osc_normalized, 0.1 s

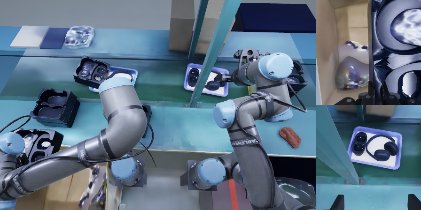R 372 -266 447, 51 2 -86, 2 -100 0, 88. L -42 612 296, 3 0 -100, 100 -3 3, 12. Camera -96 33 1068, 46 3 -89, 5 -100 -1

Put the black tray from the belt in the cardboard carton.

[0.000, 0.000, 0.000, 0.000, 0.000, 0.000, -1.00, -0.054, 0.151, -0.199, 0.000, 0.000, 0.000, 1.00]
